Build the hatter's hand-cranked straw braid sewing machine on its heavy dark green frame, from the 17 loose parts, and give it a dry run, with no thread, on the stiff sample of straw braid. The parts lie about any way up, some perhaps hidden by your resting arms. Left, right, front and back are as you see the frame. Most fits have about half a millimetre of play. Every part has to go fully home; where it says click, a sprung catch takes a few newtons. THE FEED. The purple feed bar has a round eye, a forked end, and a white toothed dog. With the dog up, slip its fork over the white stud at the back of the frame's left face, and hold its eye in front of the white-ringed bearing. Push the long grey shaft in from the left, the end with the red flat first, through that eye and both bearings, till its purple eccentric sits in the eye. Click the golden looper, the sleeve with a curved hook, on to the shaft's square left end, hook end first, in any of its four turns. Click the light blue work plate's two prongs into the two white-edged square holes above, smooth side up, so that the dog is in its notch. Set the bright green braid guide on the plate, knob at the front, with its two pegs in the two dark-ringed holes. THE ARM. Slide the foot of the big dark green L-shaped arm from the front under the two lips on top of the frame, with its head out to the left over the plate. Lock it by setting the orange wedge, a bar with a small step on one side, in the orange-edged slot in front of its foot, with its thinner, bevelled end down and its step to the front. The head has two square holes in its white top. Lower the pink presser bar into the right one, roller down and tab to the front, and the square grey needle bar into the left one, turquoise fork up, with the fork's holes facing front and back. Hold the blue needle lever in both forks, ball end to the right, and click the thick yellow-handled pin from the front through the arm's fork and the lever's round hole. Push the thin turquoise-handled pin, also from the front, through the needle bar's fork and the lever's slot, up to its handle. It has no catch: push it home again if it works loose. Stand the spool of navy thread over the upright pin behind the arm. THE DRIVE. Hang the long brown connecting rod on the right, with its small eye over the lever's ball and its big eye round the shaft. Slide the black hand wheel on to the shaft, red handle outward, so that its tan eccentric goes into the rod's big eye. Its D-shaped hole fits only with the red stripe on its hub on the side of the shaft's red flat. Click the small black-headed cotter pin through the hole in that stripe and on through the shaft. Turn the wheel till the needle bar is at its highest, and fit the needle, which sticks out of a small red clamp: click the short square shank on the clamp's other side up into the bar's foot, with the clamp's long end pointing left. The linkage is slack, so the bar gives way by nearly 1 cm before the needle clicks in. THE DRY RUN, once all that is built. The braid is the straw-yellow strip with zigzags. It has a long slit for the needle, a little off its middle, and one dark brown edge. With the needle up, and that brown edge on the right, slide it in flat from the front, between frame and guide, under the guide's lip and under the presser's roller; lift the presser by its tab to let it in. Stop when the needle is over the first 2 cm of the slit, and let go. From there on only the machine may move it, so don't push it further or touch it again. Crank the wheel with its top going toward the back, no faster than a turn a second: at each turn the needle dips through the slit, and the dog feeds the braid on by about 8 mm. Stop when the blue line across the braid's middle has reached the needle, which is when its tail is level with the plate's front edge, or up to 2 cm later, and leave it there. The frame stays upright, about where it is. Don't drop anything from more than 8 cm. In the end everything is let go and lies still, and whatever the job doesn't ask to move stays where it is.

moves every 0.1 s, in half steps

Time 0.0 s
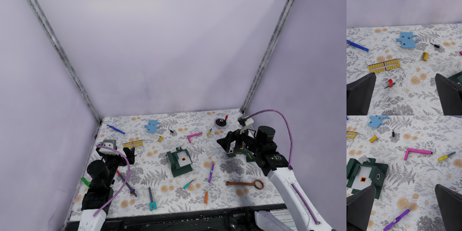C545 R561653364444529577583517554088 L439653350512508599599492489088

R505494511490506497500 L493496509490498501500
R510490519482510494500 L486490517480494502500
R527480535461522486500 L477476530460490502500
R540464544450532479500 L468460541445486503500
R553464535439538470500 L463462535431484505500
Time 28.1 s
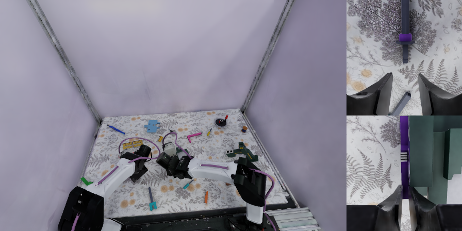C545 R493701346477576561594500534010 L447704336467590529568501573037

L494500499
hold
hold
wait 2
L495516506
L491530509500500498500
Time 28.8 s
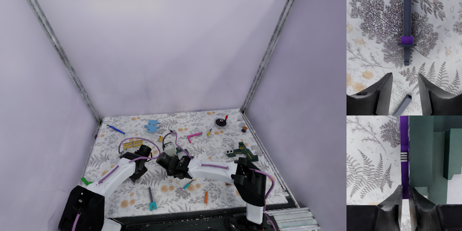C545 R493701346477576561594500534010 L446705337466589529568502574037

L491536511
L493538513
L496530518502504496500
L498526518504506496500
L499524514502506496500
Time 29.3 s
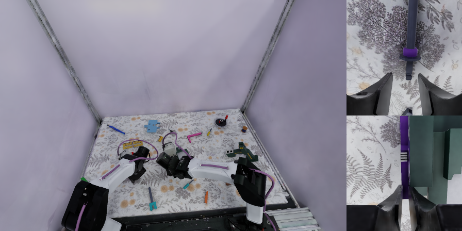C545 R493701346477576561594500534010 L444711338465589528565502576037

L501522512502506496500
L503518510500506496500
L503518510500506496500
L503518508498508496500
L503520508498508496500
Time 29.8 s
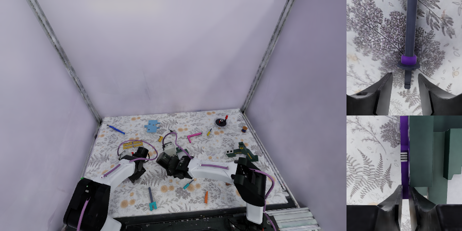C545 R493701346477576561594500534010 L442714339464589529565502576037

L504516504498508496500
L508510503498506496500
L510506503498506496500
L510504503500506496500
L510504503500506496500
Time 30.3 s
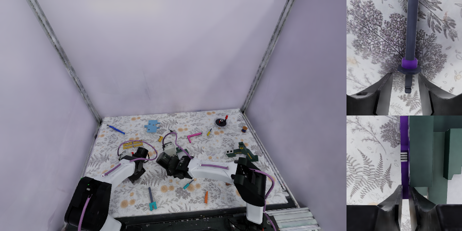C545 R493701346477576561594500534010 L442715340464589528565502576037

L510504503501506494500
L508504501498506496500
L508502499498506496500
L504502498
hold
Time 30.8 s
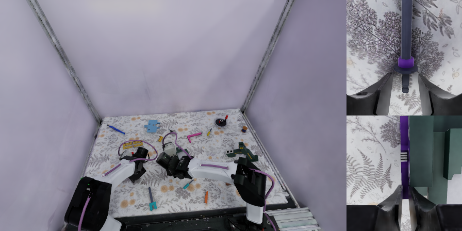C545 R493701346477576561594500534010 L443716340467590529568501574037

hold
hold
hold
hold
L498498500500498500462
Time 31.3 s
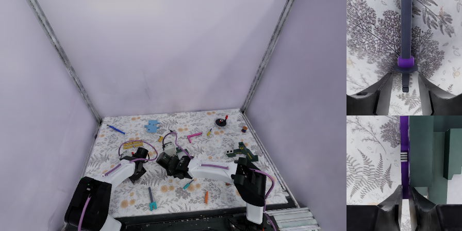C545 R493701346477576561594500534010 L443716340467590529568501573031

L498498500500498500462
L498498500500498500475
L498498500500498500492
L500498500500498500492
L500498500500498500492
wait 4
L500486500
L500474500
L500446502502500500492
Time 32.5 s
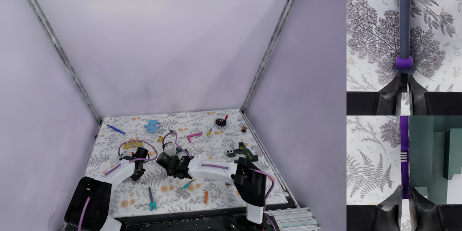C545 R493701346477576561594500534010 L443716339467590528568502573009

L501418506504502498492
L498384520517530492492
L493362527528558485492
L476390516521592490492
L467424507512616499492
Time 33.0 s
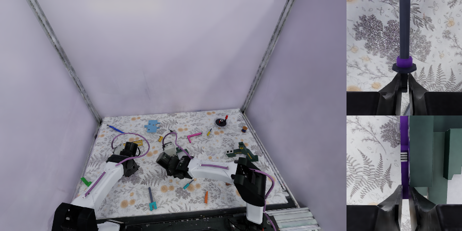C545 R493701346477576561594500534010 L439697340479589541581492559009

L466472497499634512492
L467504493492644517492
L469520489492650519492
L471524489494654518492
L479530488497656512492
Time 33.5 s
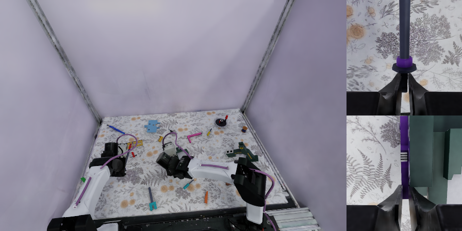C545 R493701346477576561594500534010 L429697336502591540600501491009

L489538485495658506492
L507540489501658494492
L523536494509658485492
L555522511518642476492
L582508528525626470492
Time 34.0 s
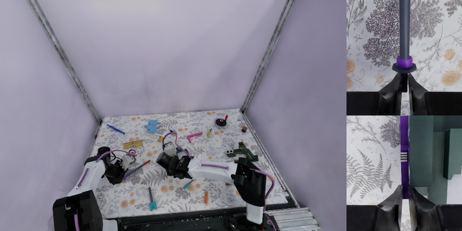C545 R493701346477576561594500534010 L427707331531593519563495422009

L587494538525588472492
L583486540522556478492
L561484530516532481492
L542482526513518485492
L530484525511512487492
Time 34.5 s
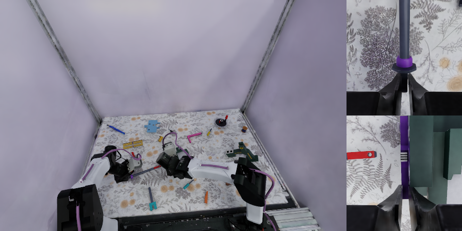C545 R493701346477576561594500534010 L435708334541590514539497408009

L526484523511510489492
L526484525511510489492
L526484523511510489492
L522486520509508489492
L517492514507506491492
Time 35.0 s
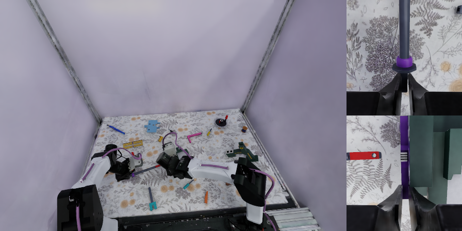C545 R493701346477576561594500534010 L438706336545588516536499407009

L510496505503502494492
L504500500
L502500500
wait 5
L504502502
L510502505
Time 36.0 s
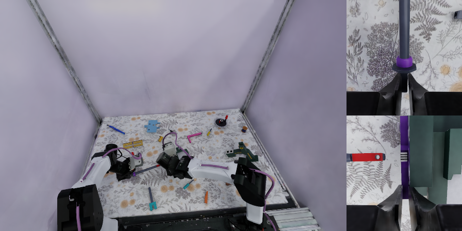C545 R493701346477576561594500534010 L439705336547587516534499406009

L516502506500498498492
L514502505
L512502505
L516502504
L516502504
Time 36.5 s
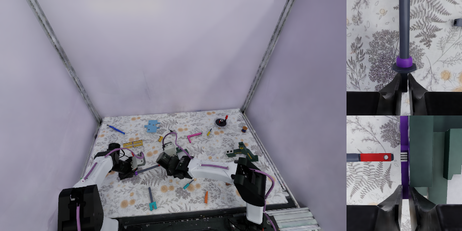C545 R493701346477576561594500534010 L442705338547587517534500406009

L512502501
L504502500
hold
hold
hold
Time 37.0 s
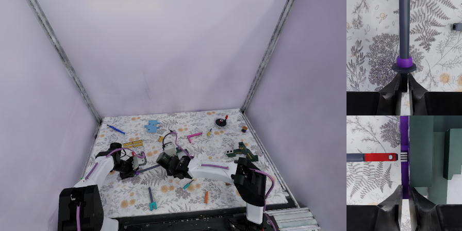C545 R493701346477576561594500534010 L443705338547586517534499406009

L506502501
L510502503
L514502503
L516502504500500500492
L512502503
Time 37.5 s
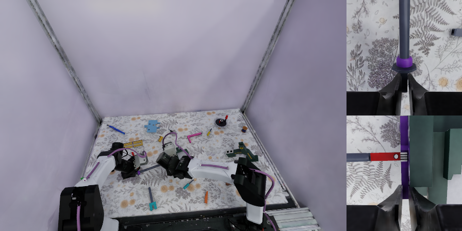C545 R493701346477576561594500534010 L445705338548586517535499406009

L506502503
hold
hold
hold
hold
hold
hold
L498502498
hold
L498502496
hold
L498502498
hold
L498502496
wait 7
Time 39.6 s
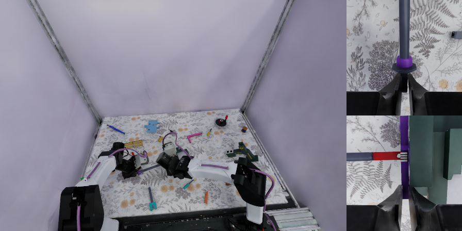C545 R493701346477576561594500534010 L446706339548586517535499406009

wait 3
L504498502
L508498503
L514498505
L517498508
L513498507
L507496509
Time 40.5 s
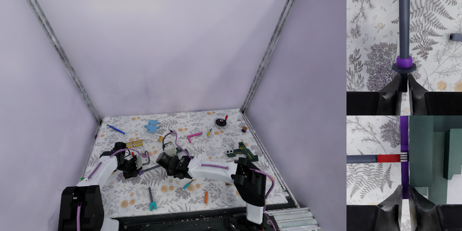C545 R493701346477576561594500534010 L447706338547587516535498406009

L507496509
L505496509
L505496509
L505496509
L505496509
L505496509
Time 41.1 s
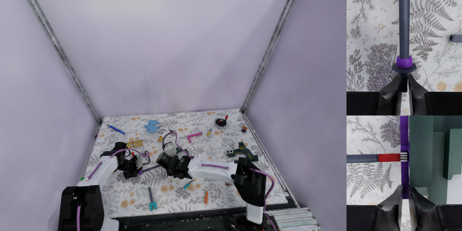C545 R493701346477576561594500534010 L447706339547587516535498406009

L503498506
L501498506
L502498504
L500498504
L500496504
L500496504
L500496502
hold
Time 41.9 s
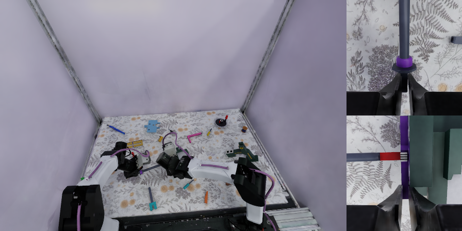C545 R493701346477576561594500534010 L448706339547587517535499406009

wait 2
L506498503
L512498503
L514498505
L517500508
L519500508
L517502508
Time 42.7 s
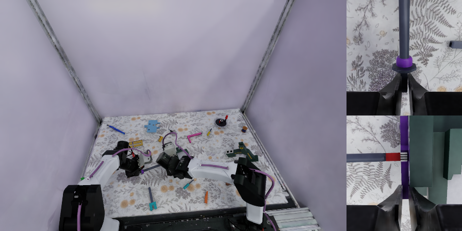C545 R493701346477576561594500534010 L450705340548586516535498406009

L517502508
L517502510
L517502510
L517502510
L517502510
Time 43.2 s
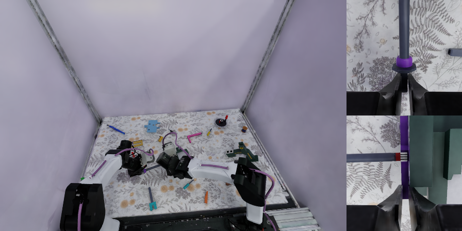C545 R493701346477576561594500534010 L453706341548586516535498406009

L515502507
L517502510
L517502510
L517502510
L517502510500502502492
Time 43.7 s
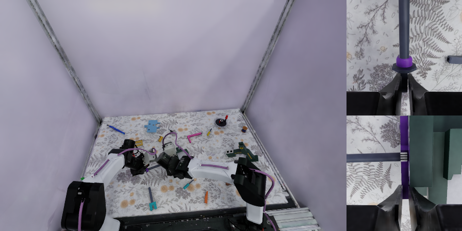C545 R493701346477576561594500534010 L456706342548586516535498406009

L517502510
L515502507
L516502506
L516502506
L517502508
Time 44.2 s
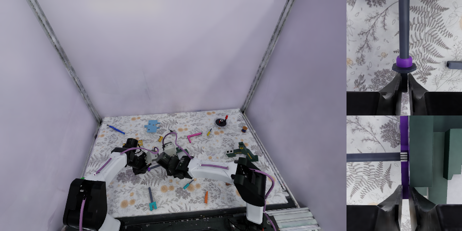C545 R493701346477576561594500534010 L459706343548586515534498406009

L519502508
L514502505
L510502503
L504502502
L504502502
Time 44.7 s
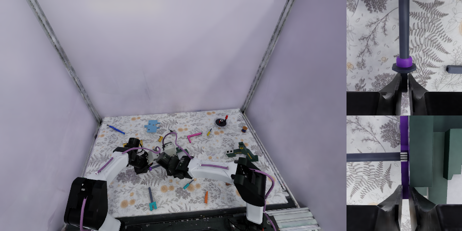C545 R493701346477576561594500534010 L461706344548586515534498406009

L504502502
L504502502
hold
hold
hold
hold
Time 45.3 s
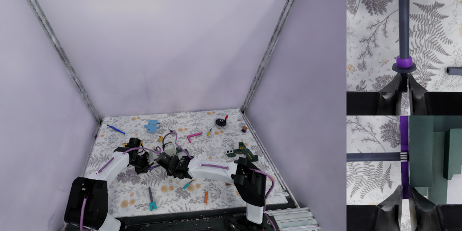C545 R493701346477576561594500534010 L461706344548586516534498406009

hold
R500500500502500498515
R500500500502500498515
R500500500502500498514
hold
R501492490
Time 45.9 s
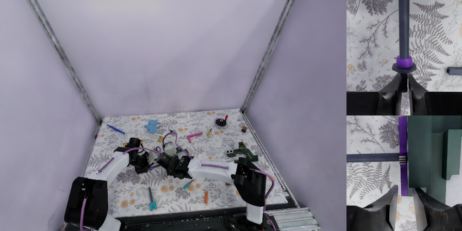C545 R494701347478576562594500534023 L461706344548586516534498406009

R500484480500500500500
R507468469
R512452455
R512442455502498502500
R512430461505498507500
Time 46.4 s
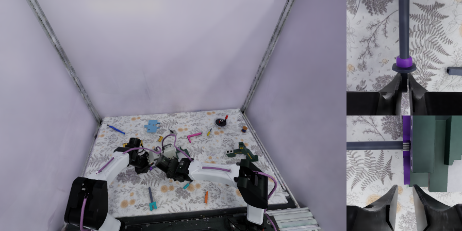C545 R494698342478576562594498535024 L461706344548586516534498406009

R504434474513496507500
R502446480520494506500
R500462484524494504500
R497472488526492506500
R497476494526494506500
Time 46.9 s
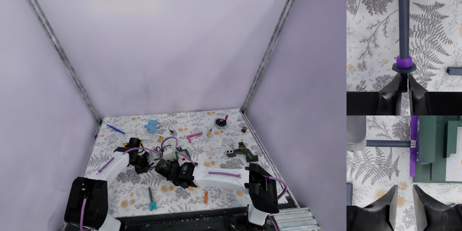C545 R492691339473568568592498538024 L461706344548586516534498406009

R494472497525494508500
R492468499525496510500
R492468497525494510500
R492468495529494513500
R491468493535494515500
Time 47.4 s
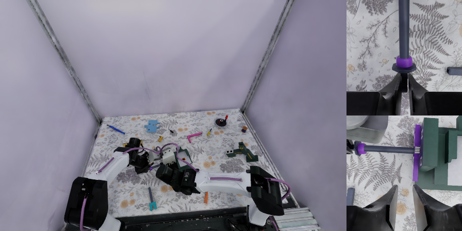C545 R491690339468557576591496541024 L461706344548586516534498406009

R493468489540496518500
R495464485544498520500
R508462483550502525500
R518460482549506529500
R519458488540508528500
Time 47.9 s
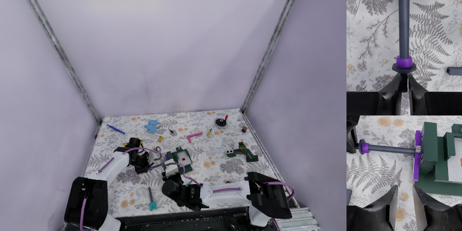C545 R492691334463535586590492542024 L461706344548586516534498406009

R519456494532508527500
R516456498524508524500
R523466494518506520500
R521474490515504515500
R521480488513502513500
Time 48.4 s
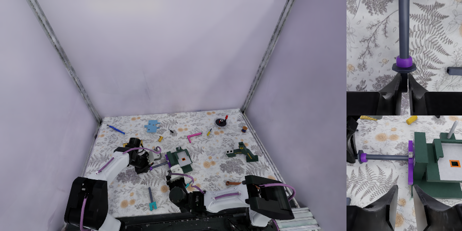C545 R495688334465520591593496537024 L461706344548586516534498406009

R521482488511502511500
R521486488509502511500
R519486490507502509500
R513488491505500507500
R509488493
